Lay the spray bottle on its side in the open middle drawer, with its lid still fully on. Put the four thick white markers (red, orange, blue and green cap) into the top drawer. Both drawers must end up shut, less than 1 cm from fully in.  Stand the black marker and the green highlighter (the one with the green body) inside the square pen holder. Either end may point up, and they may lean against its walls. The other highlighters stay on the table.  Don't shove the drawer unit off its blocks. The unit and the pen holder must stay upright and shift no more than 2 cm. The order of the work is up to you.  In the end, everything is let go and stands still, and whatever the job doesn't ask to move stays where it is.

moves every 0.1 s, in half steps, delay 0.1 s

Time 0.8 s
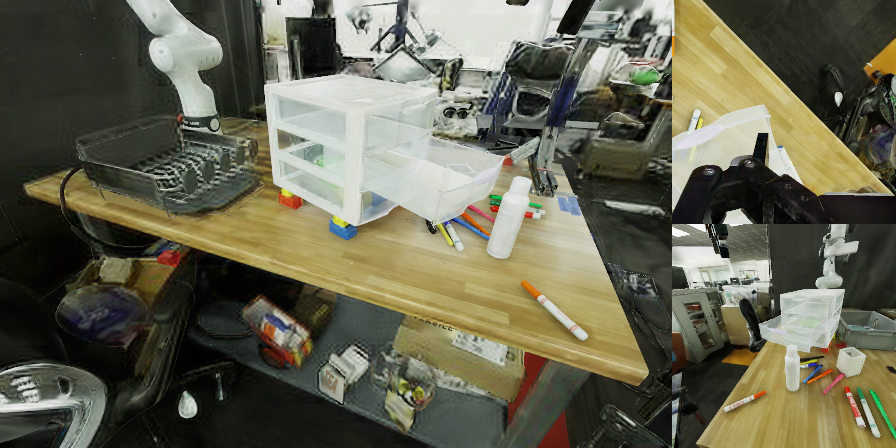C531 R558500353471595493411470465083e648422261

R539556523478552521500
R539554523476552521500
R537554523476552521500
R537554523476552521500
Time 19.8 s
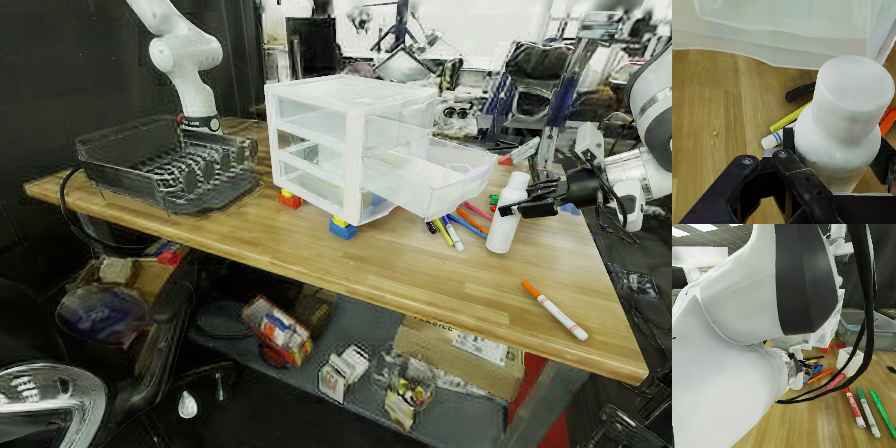C531 R592578402431554548556498583049e625437317

R497432495
R496454493
R498478490497500505490
R498494490495500503490
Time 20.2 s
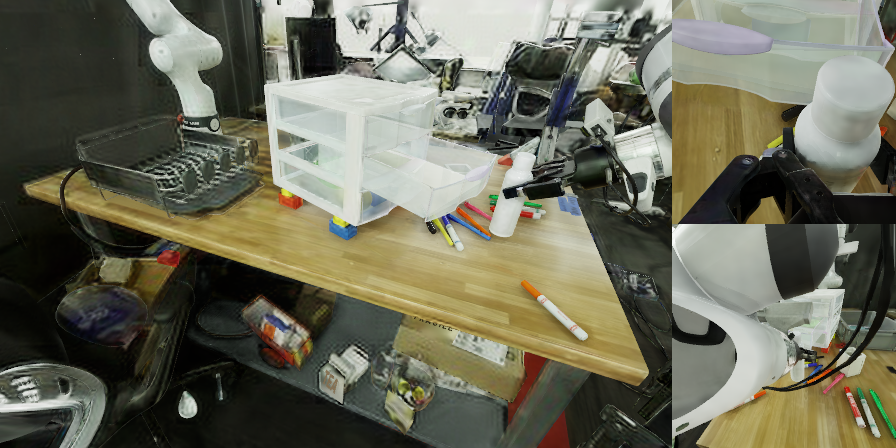C531 R592570402431553549557497582049e628433312

R498500492495500503490
R497500496
hold
R498496502
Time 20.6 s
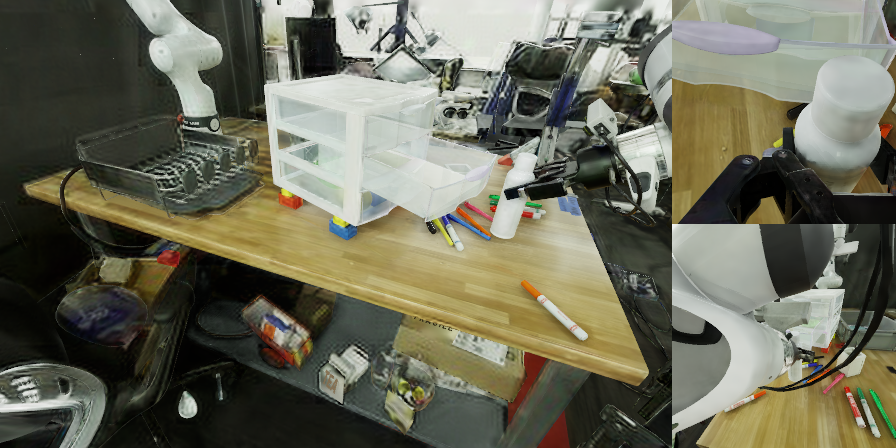C531 R592570401430554548557500582049e628433311

R501496504
R501496504
R501496504
R498496502
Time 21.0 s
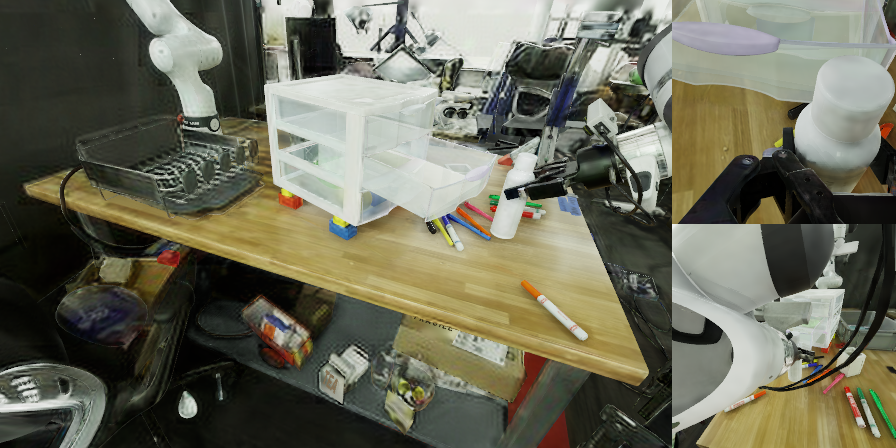C531 R592570401430554548557500582049e628433311

R498498502
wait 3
R527504511512492500490
R555508522522484500490
R568512525526482497490
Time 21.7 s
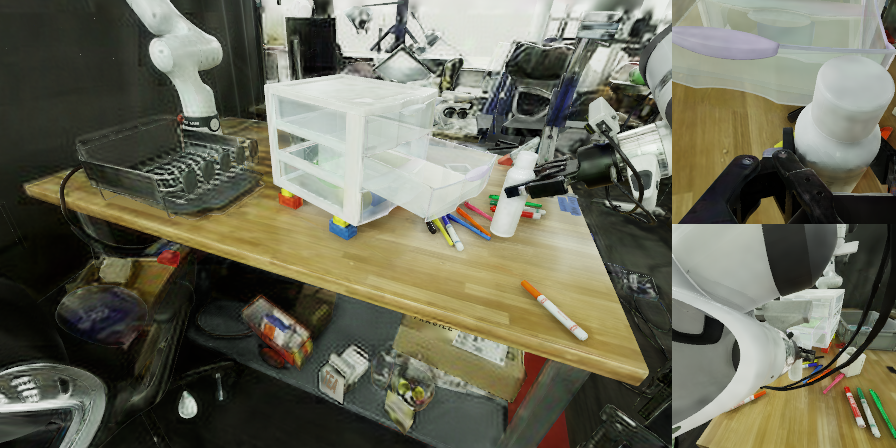C531 R593568401428551547554498584049e629433312

R579518539534478495490
R575518550541474492490
R553512563545468489490
R535506573546464487490
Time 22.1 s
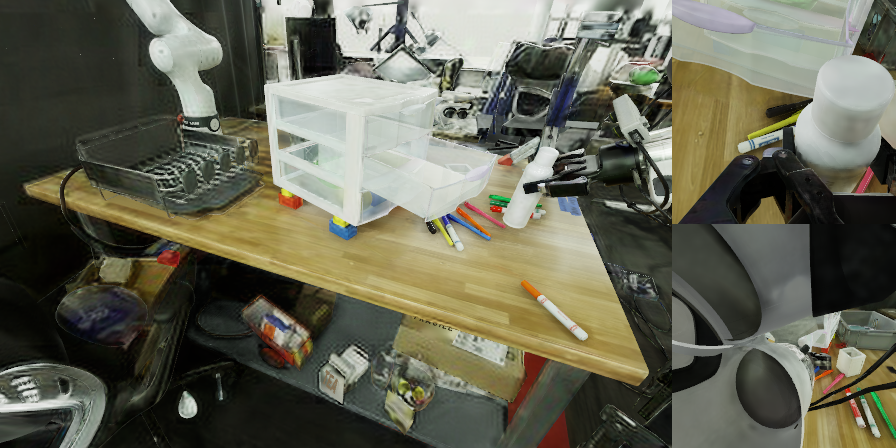C531 R603567405424545547546485588049e632435316

R512498579546462487490
R498492582546462487490
R488488584546460485490
R484486585546460485490
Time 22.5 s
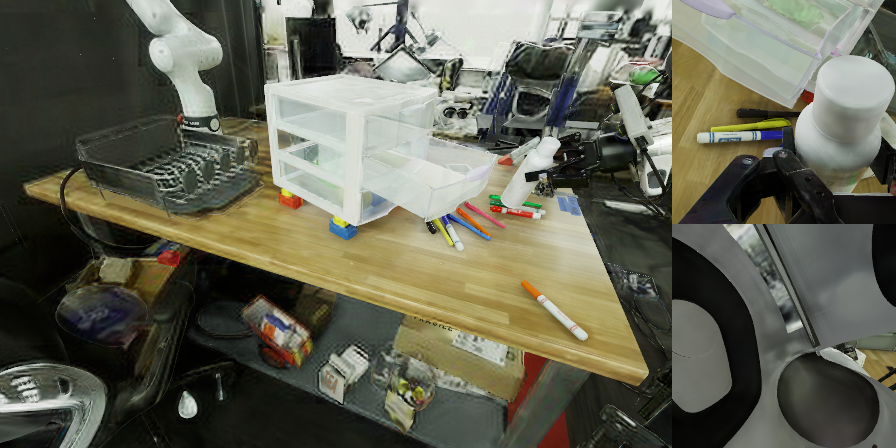C531 R605563415419539543529464589049e632439321

R480484585546460485490
R480484585546462487490
R479484578546460487490
R480486571546460487490
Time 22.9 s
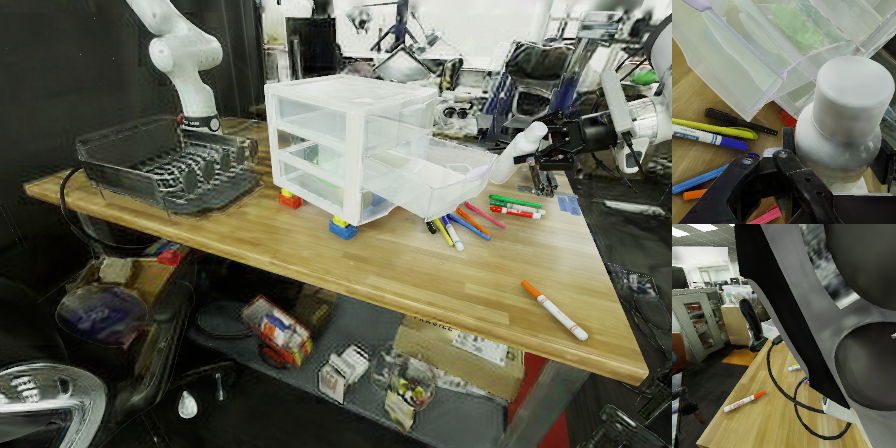C531 R600556427413537534507442581049e631443326

R481488561546458487490
R484490552544458487490
R486490544544458487490
R487492537542458488490
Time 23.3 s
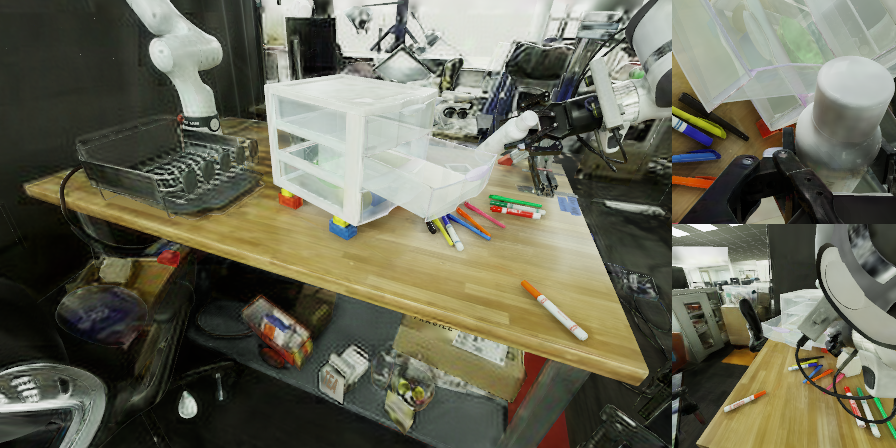C531 R596551433410538524487427567049e631446329

R487492529543456489490
R488492523543456489490
R491492518543454489490
R493492514543454489490
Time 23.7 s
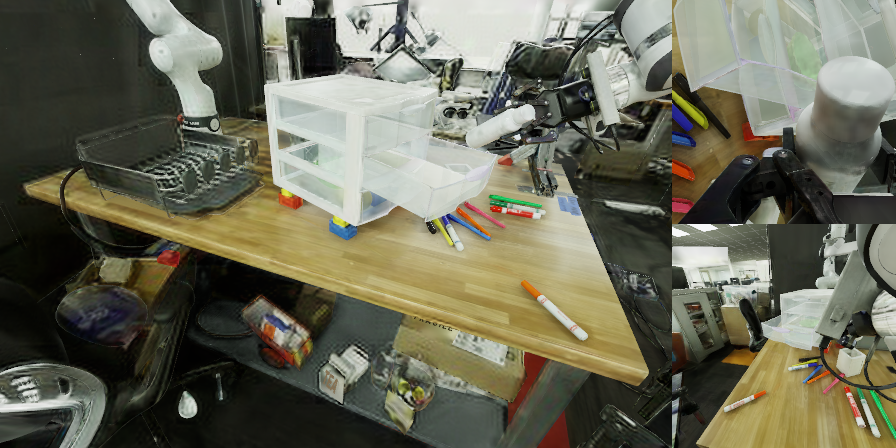C531 R593546434409540512470418548049e631448331

R492492510543454489490
R493492505543454489490
R492492500541454490490
R493492497541452490490
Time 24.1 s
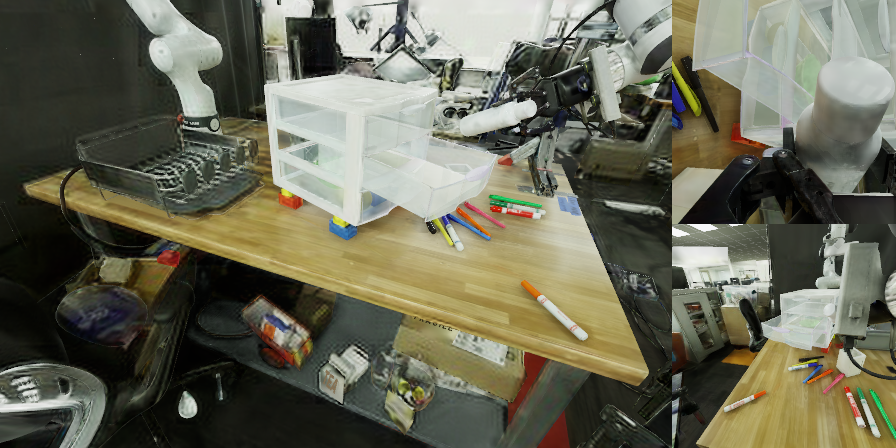C531 R592543433411545502457414527049e630449332

R493492493541452490490
R490492490541452490490
R487492486541452490490
R486490482541452490490
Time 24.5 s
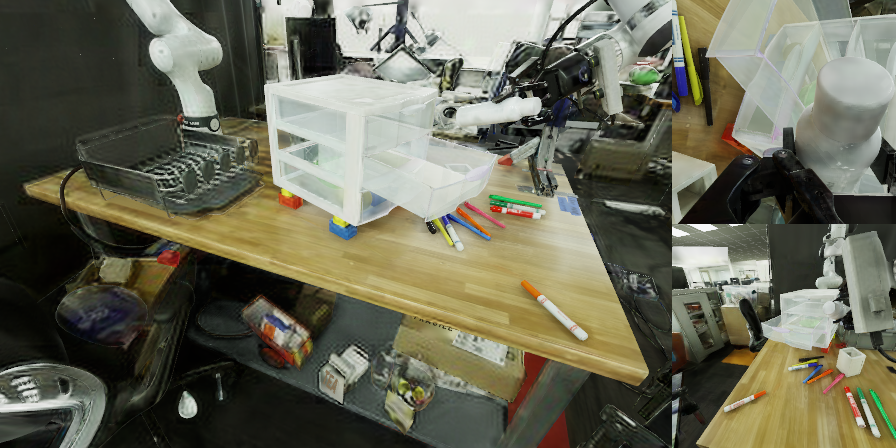C531 R591540431415552491448415501049e630449331

R487486478539452490490
R489482474539450490490
R490480471539450492490
R490478469539450492490
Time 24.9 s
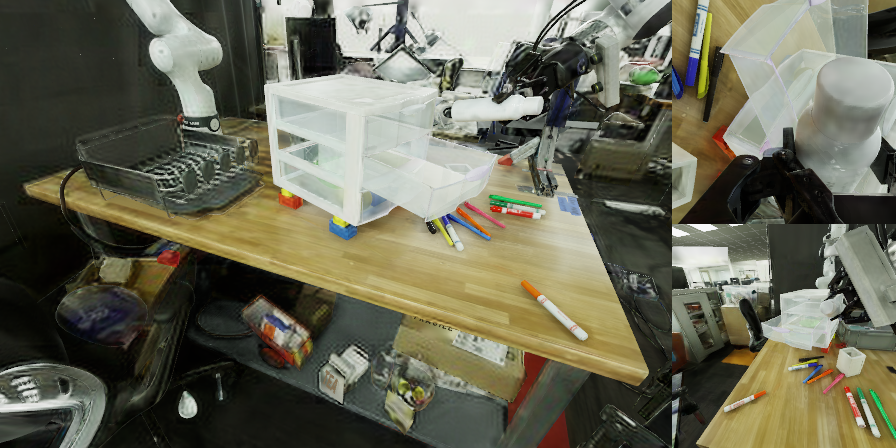C531 R589538427422560481445421475049e629447330

R494484479530464496490
R496492489520476500490
R497498496513486504490
R502506500509492504490
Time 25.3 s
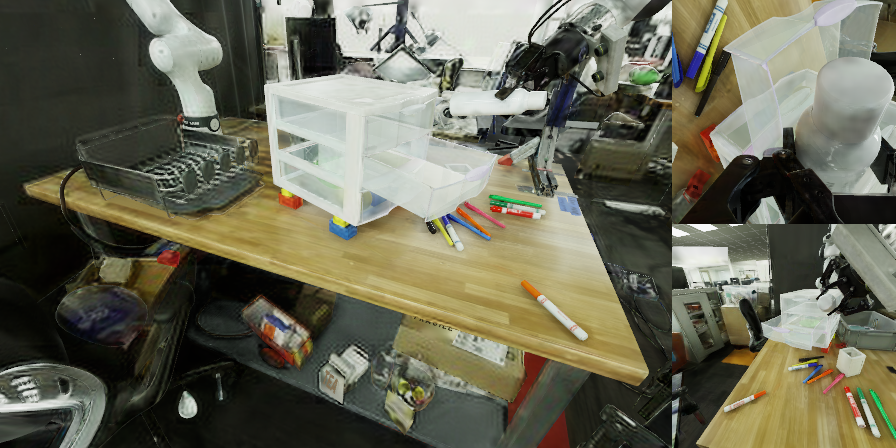C531 R588535424428566477446427458049e628445328

R500508500507494505490
R500508500507494505490
R498508500505494503490
R498506500
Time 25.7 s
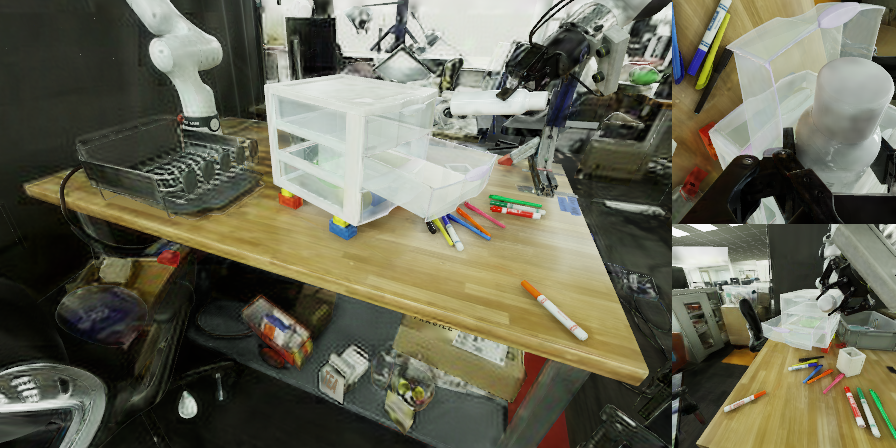C531 R589535423429566477448428454049e628445327

R496504503
R496502503
R496502503
R496500503
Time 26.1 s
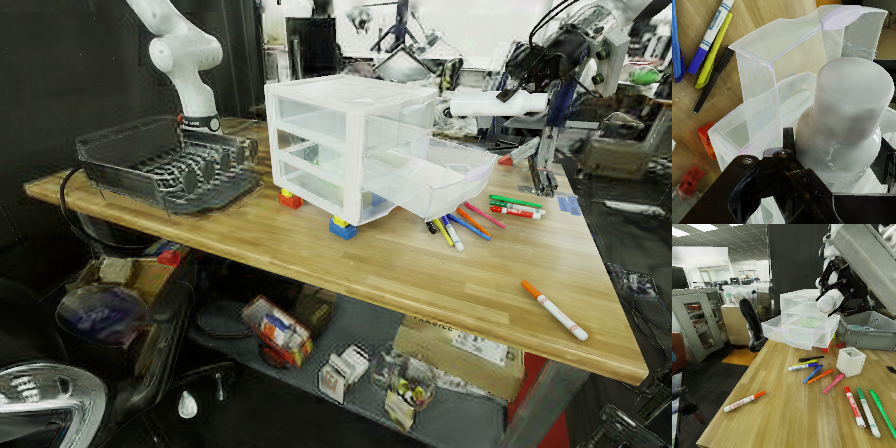C531 R589536423429566477449428453049e628445328

R497500505
R497498505
R499498504
R497492495510488498490
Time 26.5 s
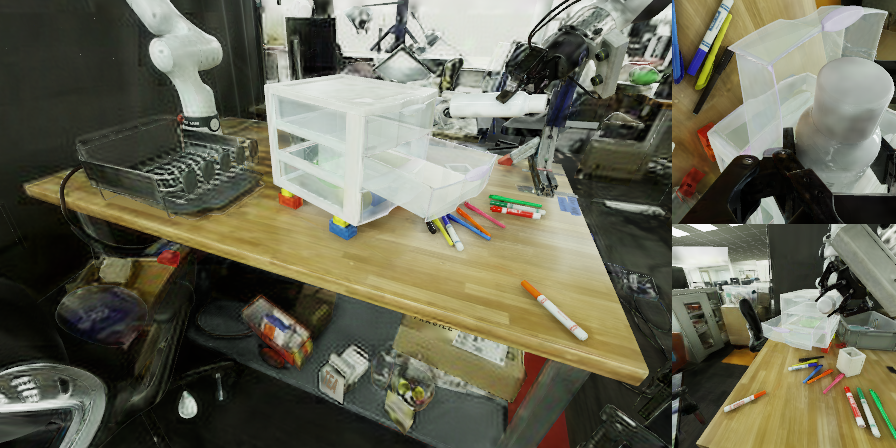C531 R589536423429566476449428453049e627445328

R493486485519476494490
R491482475528464488490
R491478465532458486490
R488476462535456483490
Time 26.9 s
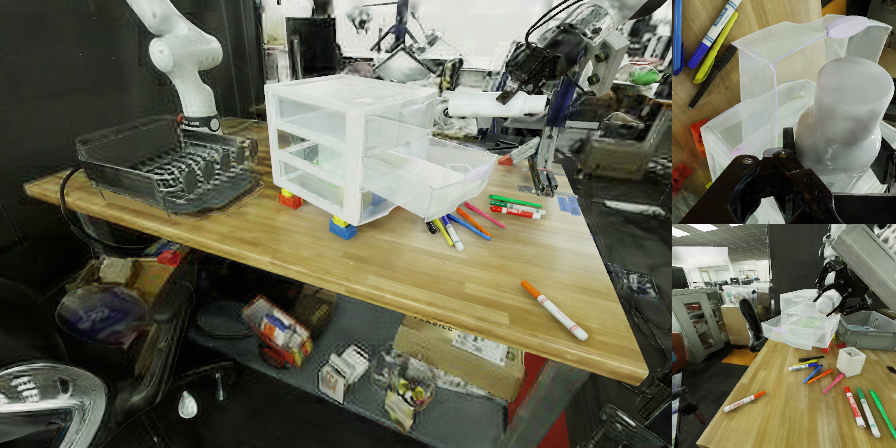C531 R587536421433570473456434439049e627444326

R486476462537458482490
R486482462539458482490
R488488458539458482490
R487494456540458484490
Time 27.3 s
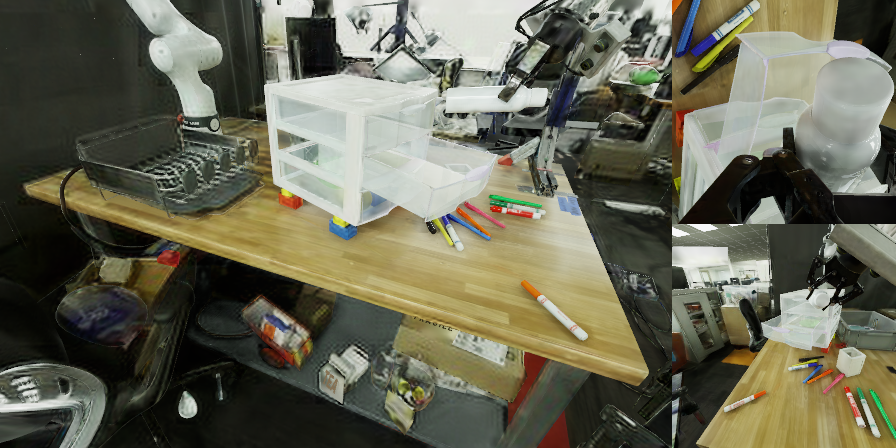C531 R585533417445579472467449421049e625440322

R485498456540458484490
R483502456538456486490
R481504457538456486490
R476510460538456486490
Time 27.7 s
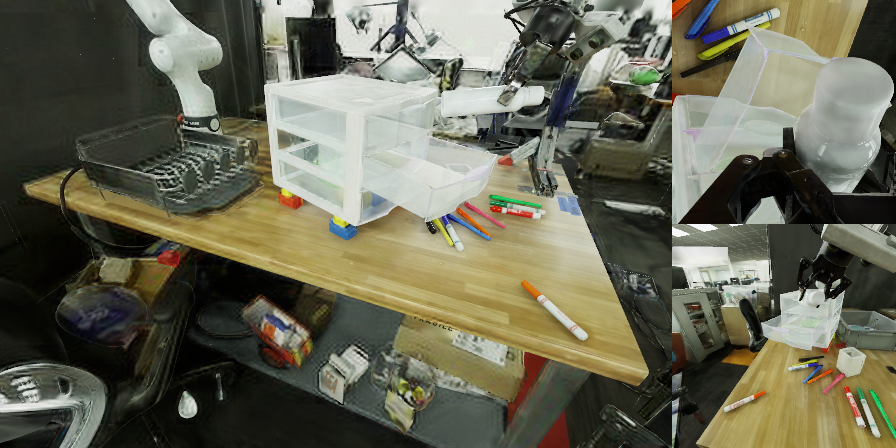C531 R582533414455585474482463409049e623437316

R472516463538454486490
R461530467538454488490
R452544473536452489490
R447556478535454489490
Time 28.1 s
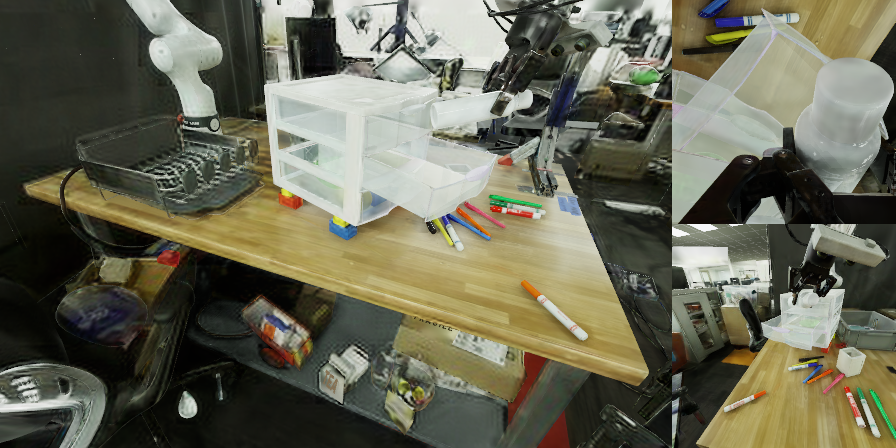C531 R574537410466592481505481402049e621434312

R444564485531456490490
R453558491527464493490
R455566501524468495490
R457574509522470500490
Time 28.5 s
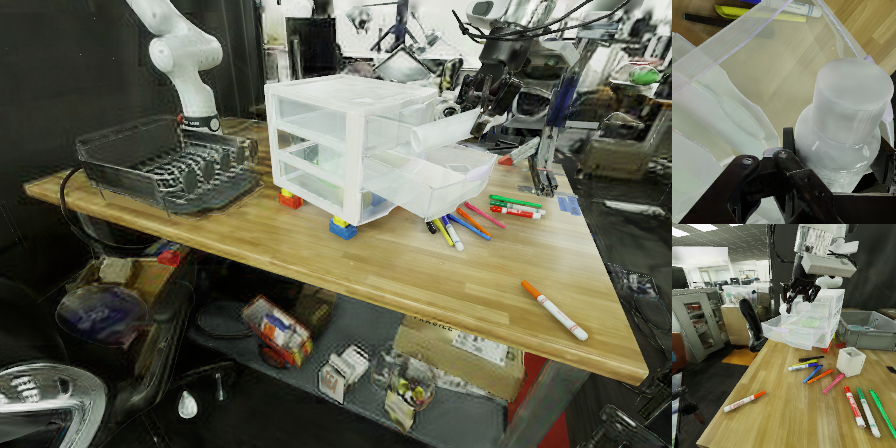C531 R565545407471595485524492403049e617436311

R462570512518474500490
R466572515510482510490
R471568518505490517490
R478558525502496522490
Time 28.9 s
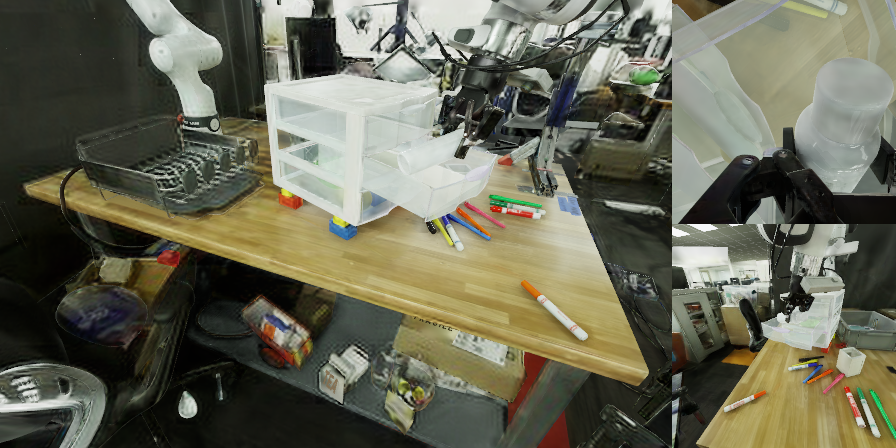C531 R559556407470594485534496406049e614439315

R487544529502498518490
R488532531501500516490
R483524530503500516490
R478518525503500514490
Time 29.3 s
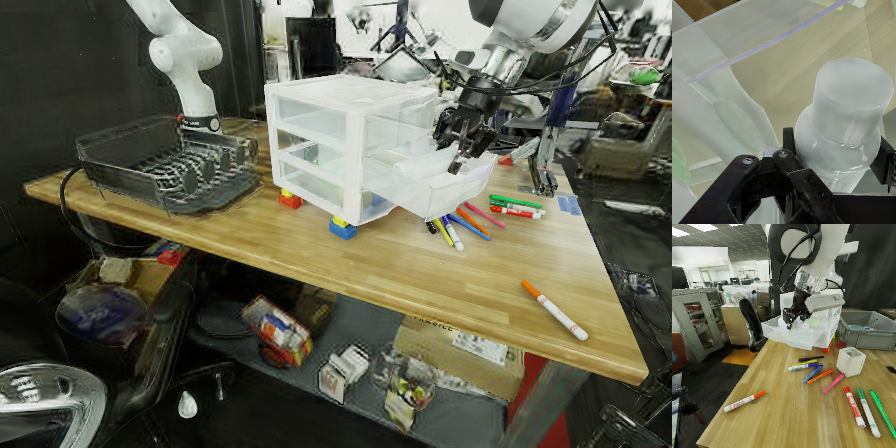C531 R559563409462591484534498406049e614443320

R480516522500500512490
R482516520500500510490
R483516518500498510490
R487512515500498508490
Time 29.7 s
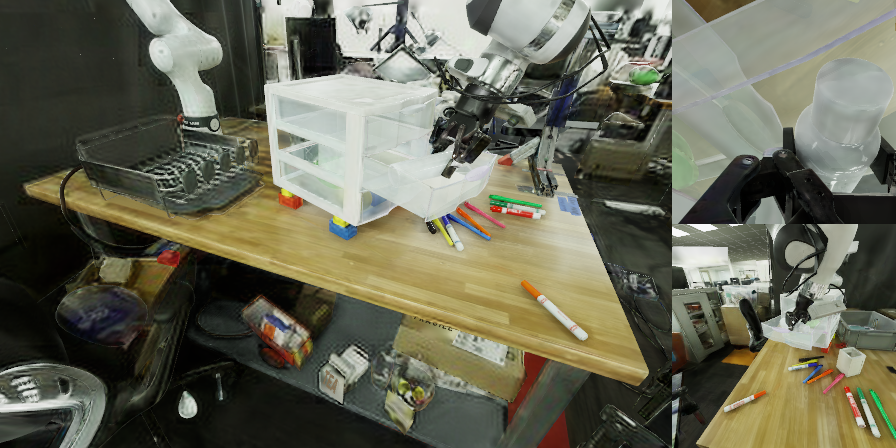C531 R557566411457589483534499406049e614445323

R488510511501498506490
R491506508
R491504506
R493500505
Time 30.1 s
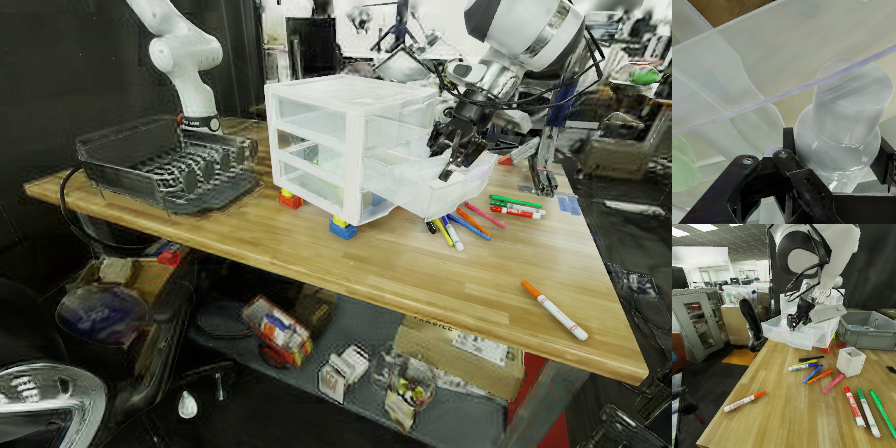C531 R556568412456588483534499406049e613447324

R493500505
R495498505
R495498505503500504516
R495498505503500504516
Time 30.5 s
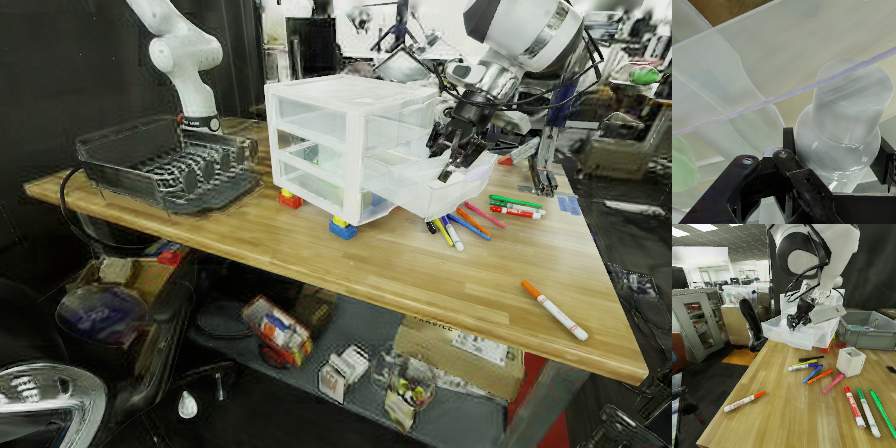C531 R556568412456588483534499406049e613447324

R495498505503500504516
R497500505502498502511
hold
hold
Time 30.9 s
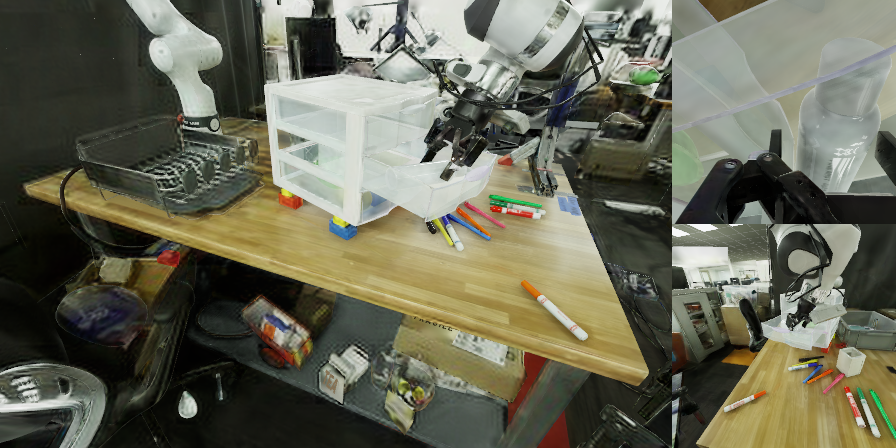C531 R555567412455588483535500406065e613447325

R500504500
R502504500
R502504500
R502504502
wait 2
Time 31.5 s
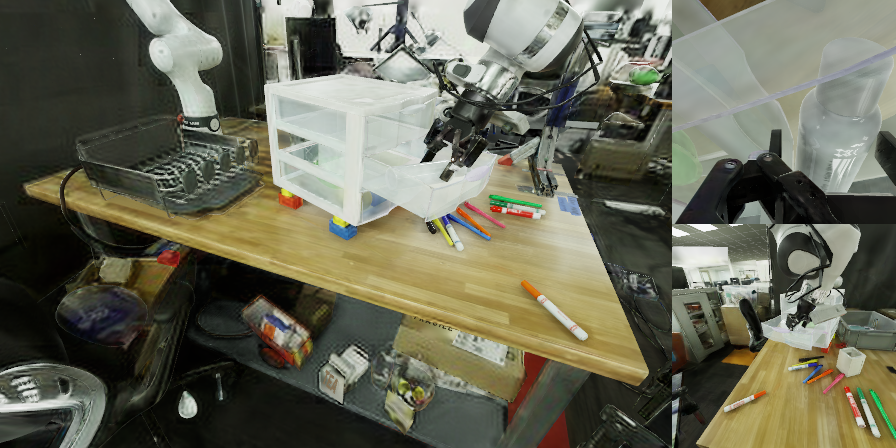C531 R555568412455588483535500406065e613447325

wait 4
R513454502501504496500
R525408501501506494500
R532388477505516483460
R537378448507528472460
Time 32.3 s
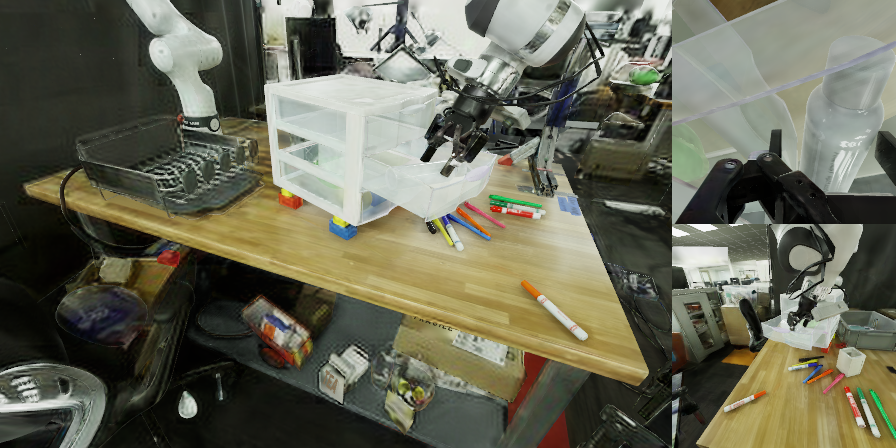C531 R557562415456589486534502406063e614444321

R532394416509536464460
R526414393510540459460
R526436383514540458460
R530450384517540460466
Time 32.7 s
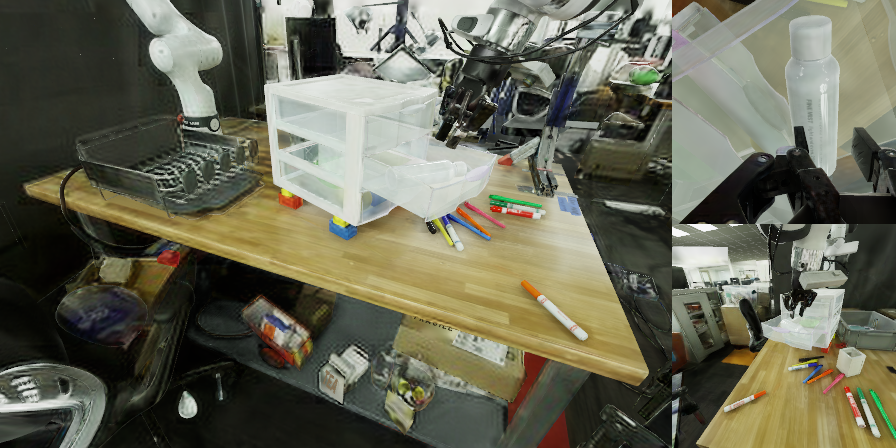C531 R559549410470595496521503402029e617435310

R540464392521540461475
R545474397523538463485
R546488405530534466494
R545498409532530467500
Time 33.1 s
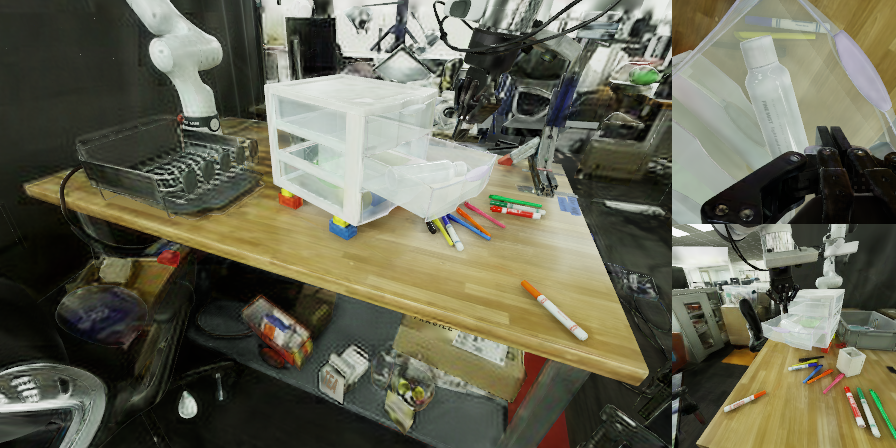C531 R562543397495599513504513401000e622427296

R542506416540524474500
R539510421545520479500
R535510430548516486500
R531508433549512492500
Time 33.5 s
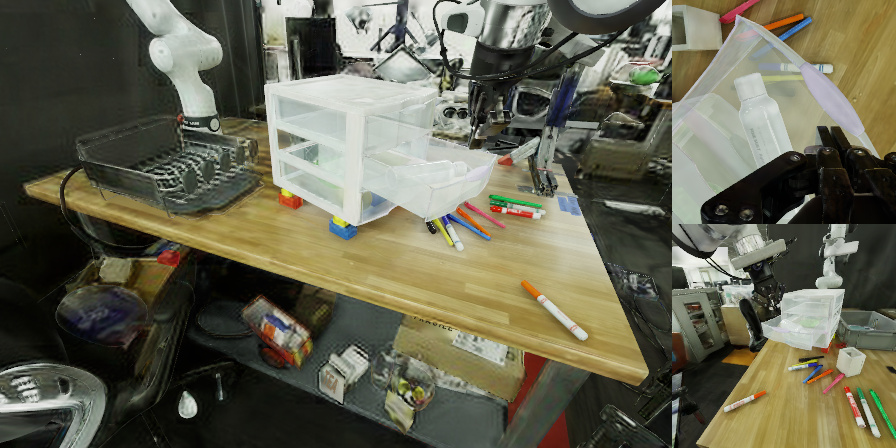C531 R567544390513593535500536407000e626425290

R526506436551506498500
R521502441553502502500
R517500444554500506500
R518500447555500508500
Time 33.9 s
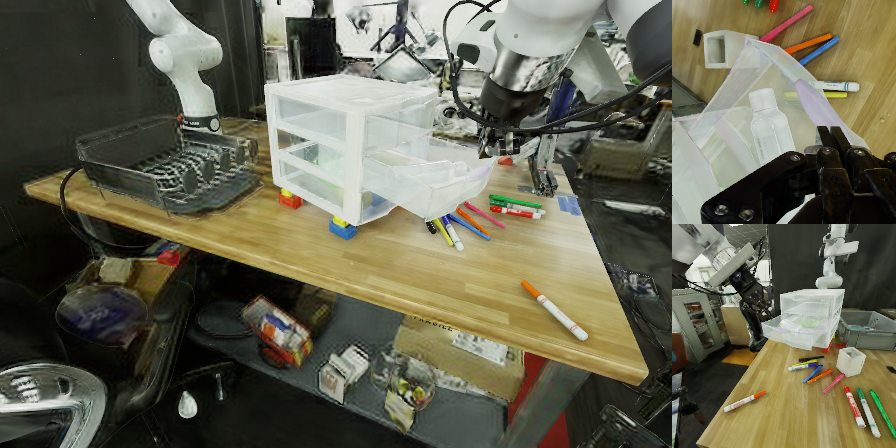C531 R568545385517581556501557418000e629423286

R521502453555500508500
R522504459556498505500
R519516464556498507500
R518530468557496509500
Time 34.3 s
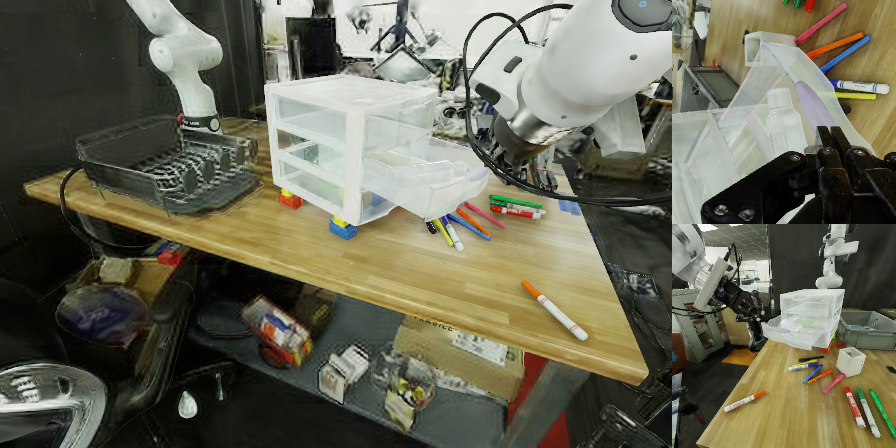C531 R570547380514560579502579439000e627423285

R512556479549496511500
R508580490541496510500
R504596501533496512500
R503574504522496510500
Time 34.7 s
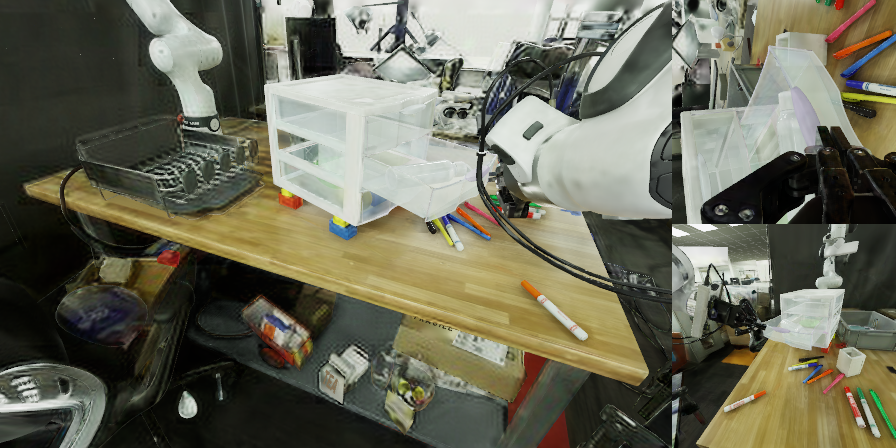C531 R572556378511542590500591458000e619426288

R482564522518496509500
R461548540516496509500
R440528559512498508500
R428518567509498506500
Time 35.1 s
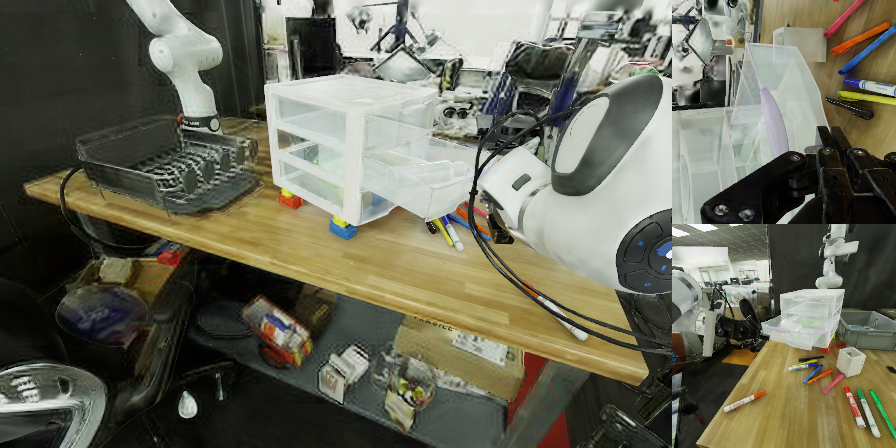C531 R571564381509537593499593463000e608432293

R425510572505498505500
R425506576
R449506559
R447506562
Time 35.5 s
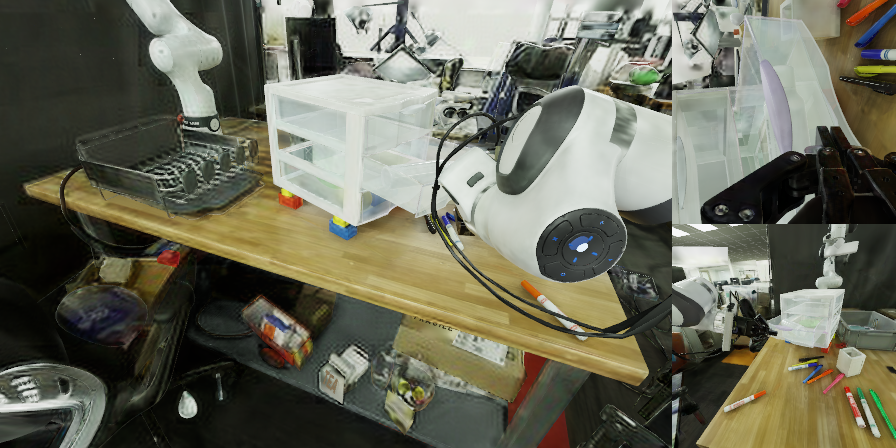C531 R559565391508534594497594467000e600437298

R443506562
R455506552
R448506557
R445506560
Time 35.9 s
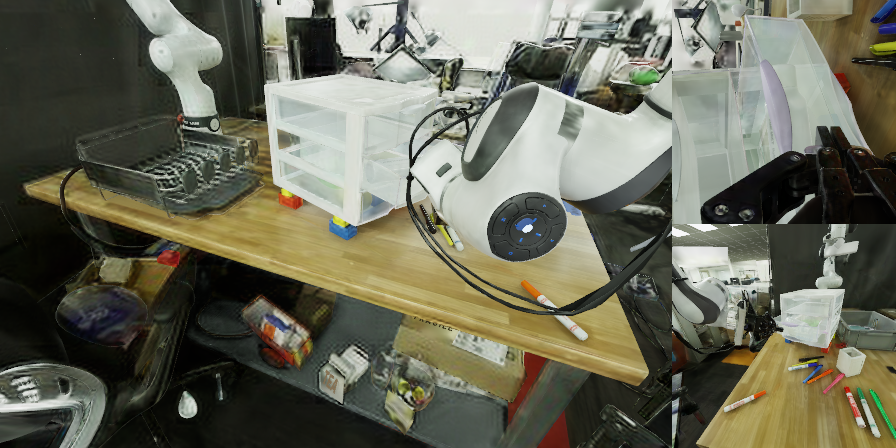C531 R551565399507533594497594467000e597441302

R455506550
R455506550
R458506547
R460506543
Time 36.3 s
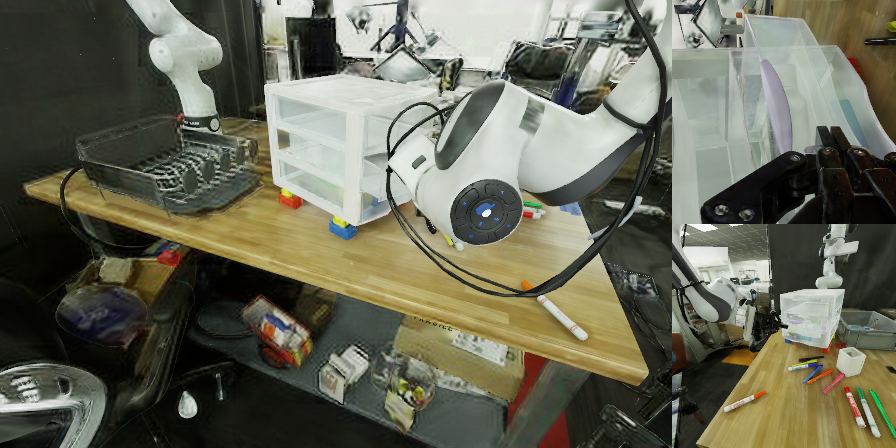C531 R545565405507533594497594467000e594444304

R467506537
R472506532
R477506527
R480506522
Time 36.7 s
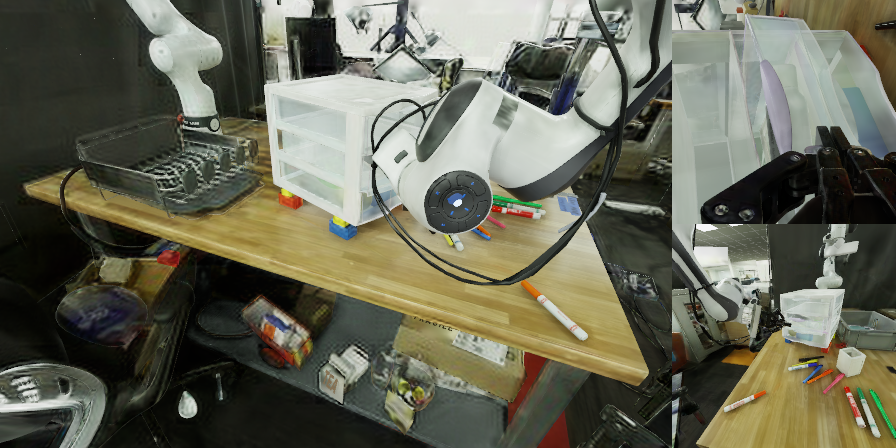C531 R540565411507533594497594467000e592448307

R487506515
R489504514
R488504513
R487504515
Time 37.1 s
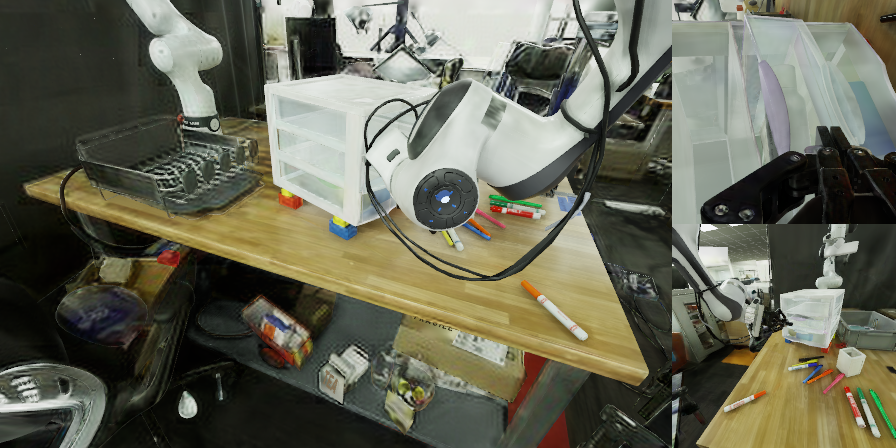C531 R538565413507533594497594467000e591449308

R485504515
R488504513
R492504510
R495504505
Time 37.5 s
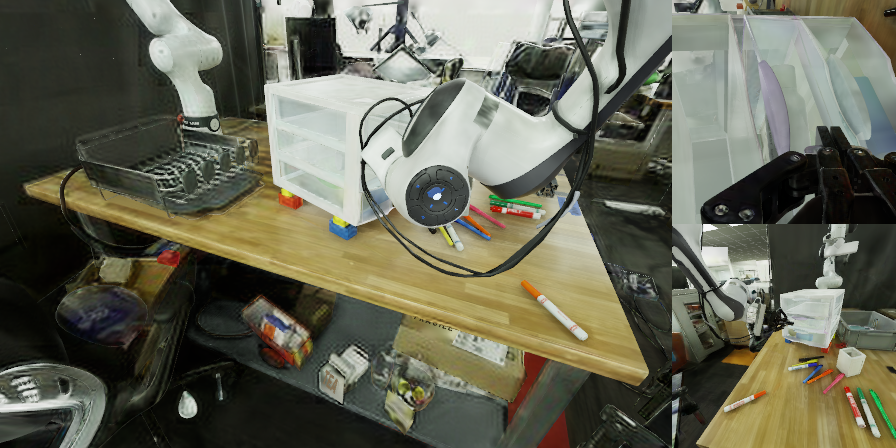C531 R536565414507533594497594467000e590450308

R498502502
hold
hold
hold
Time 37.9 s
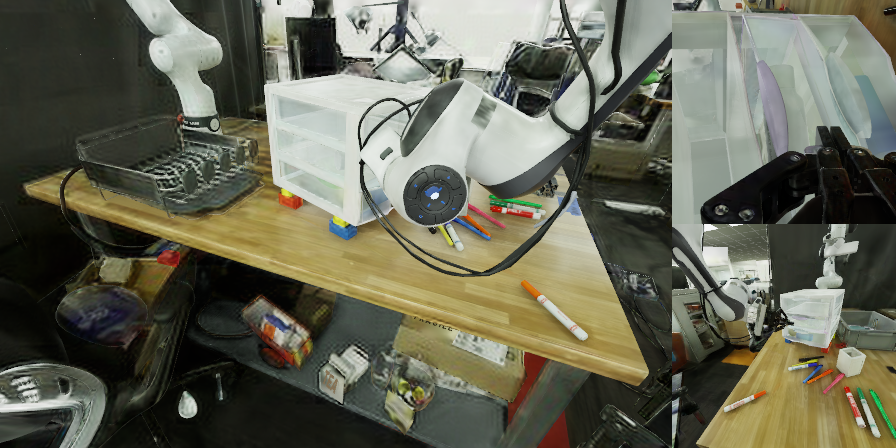C531 R536566414507534594497594466000e590451309

hold
hold
hold
hold
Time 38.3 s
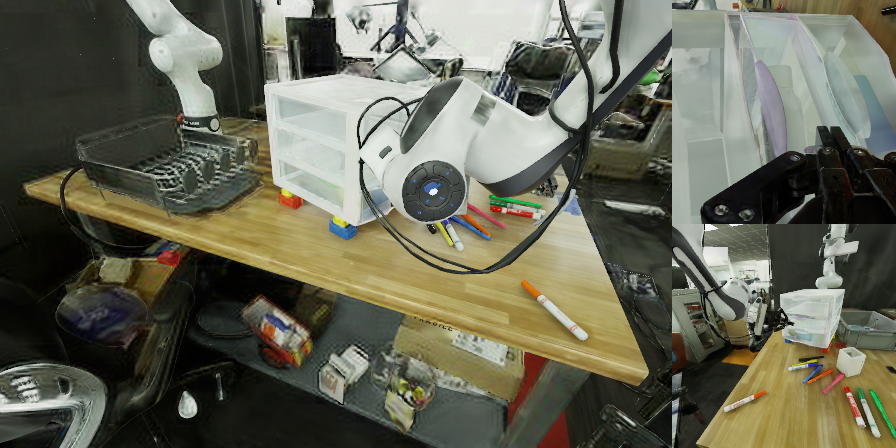C531 R536566415508535594497594466000e591450308

hold
R528470478512500500500
R556442454522502498500
R571398459532502498530
R575362465538500498530
R566338483541496502528
R561332498541496502519
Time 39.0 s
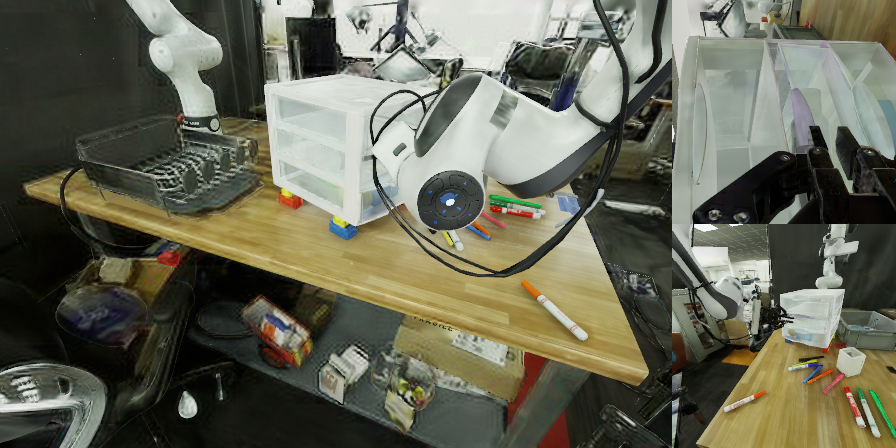C531 R543556413511523597500597477015e593446305

R539372513531496504509
R520416518521496504500
R504452522515496503500
R496472519513496504500
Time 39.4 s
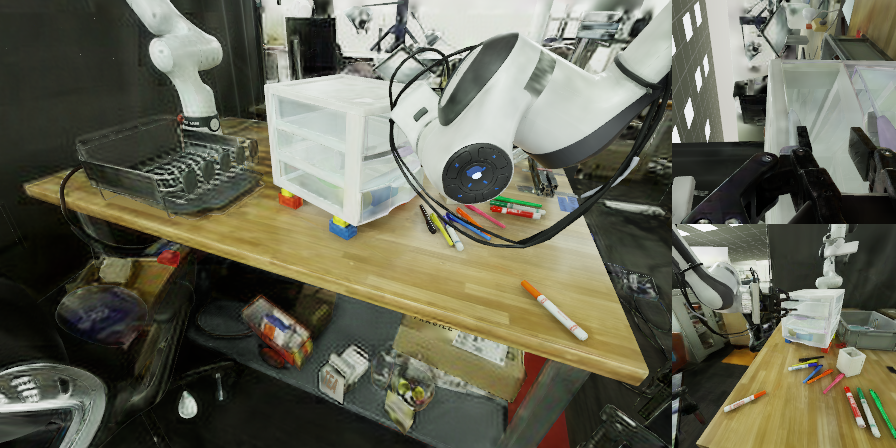C531 R549538417511511599500599489029e599439301

R493482514511496502500
R485486515509494502500
R483490516509494502500
R479494516509496502500
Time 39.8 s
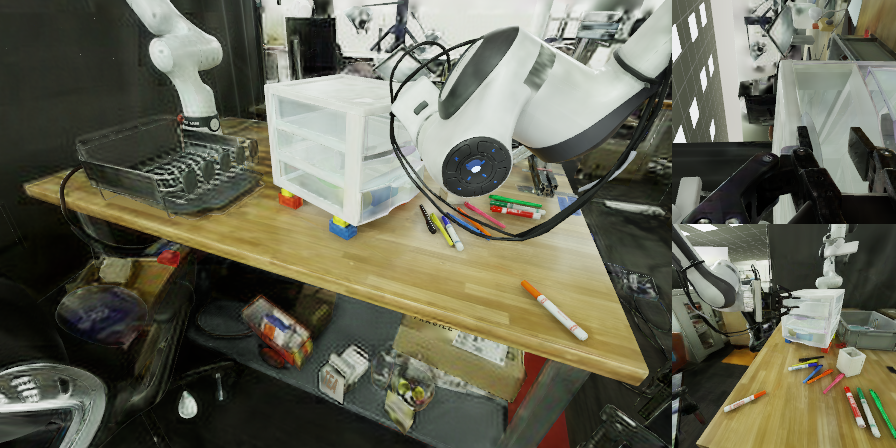C531 R548536419511510599500600490029e599439302

R479496518506496501500
R479498518506496501500
R481500518506496501500
R485500515504496501500
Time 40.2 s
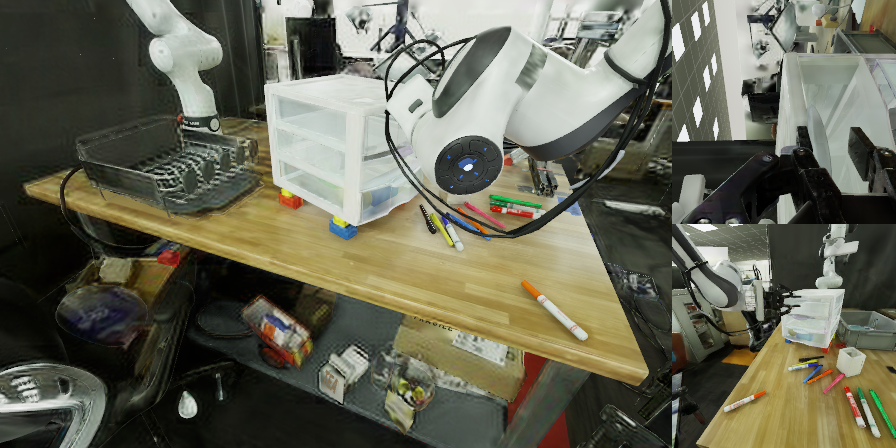C531 R547536420511509599499600491029e598440302

R486500513
R490500510
R491500508
R491500506
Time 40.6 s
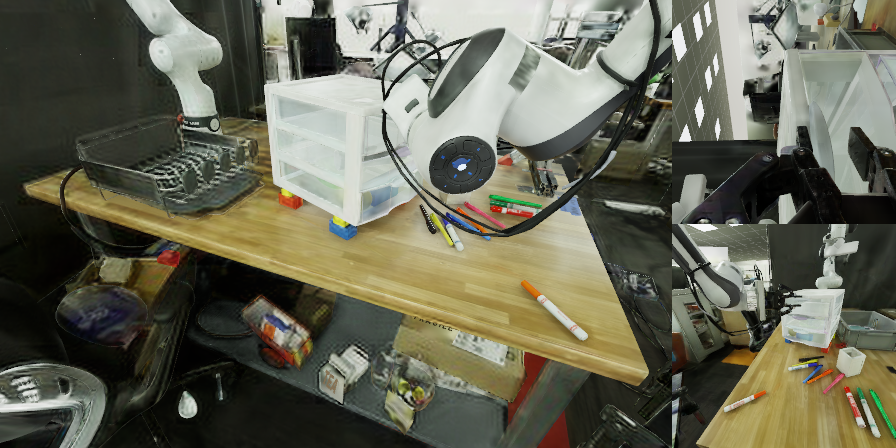C531 R546536421511508599499600492029e598441303

R491502506
R493502504
R495502503
hold
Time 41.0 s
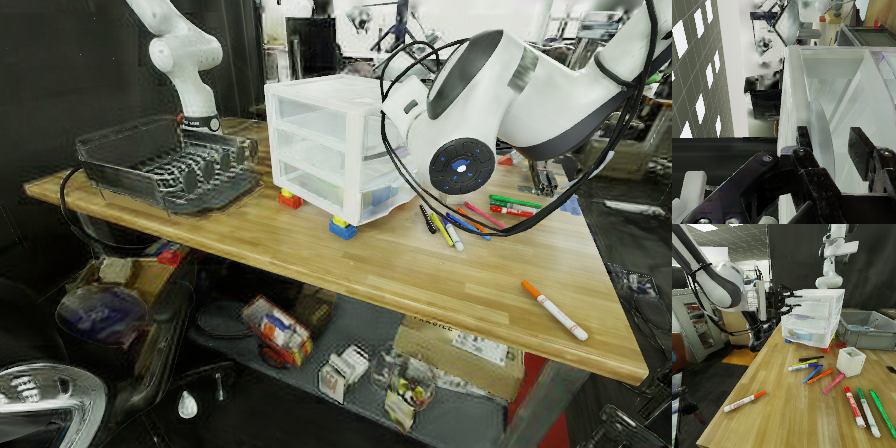C531 R545536422509508599500600492029e597441303

hold
hold
hold
hold
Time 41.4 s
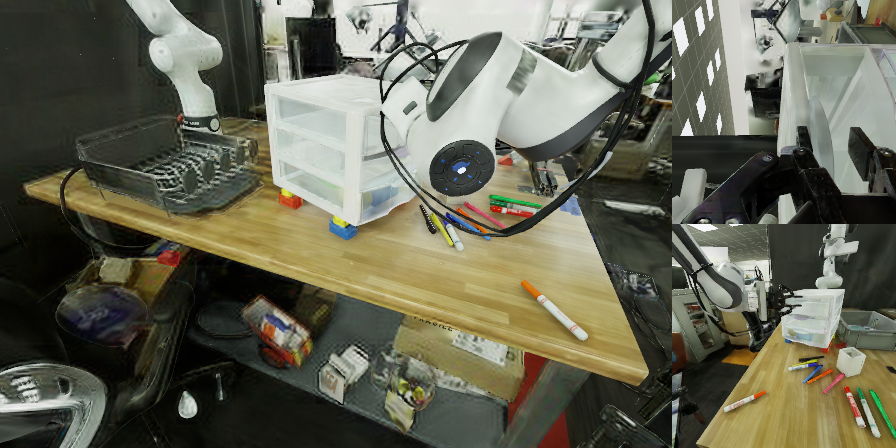C531 R545536422509507599500600493029e597441303

R502498500500500500471
R502498500500500500471
R502498500500500500473
R500500498500500500483
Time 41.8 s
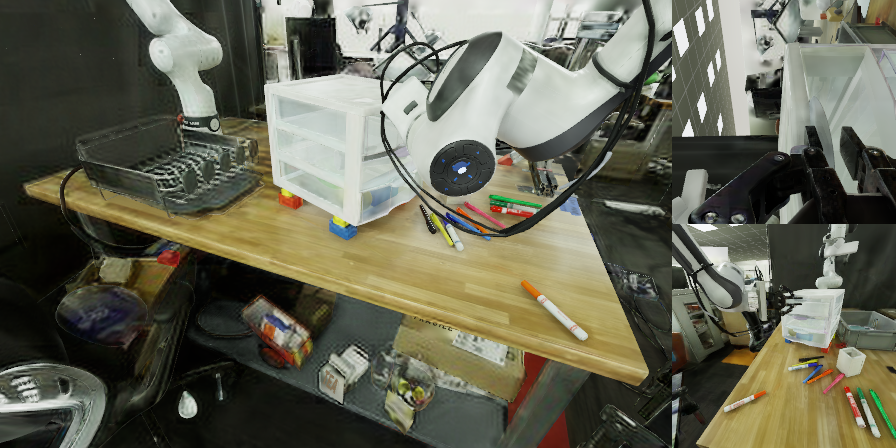C531 R545536422509507599499600493011e597441303

R502502498500500500488
R502502498500500500488
R502502498500500500488
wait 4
R513502485
R527502472
R547502450
R568504429
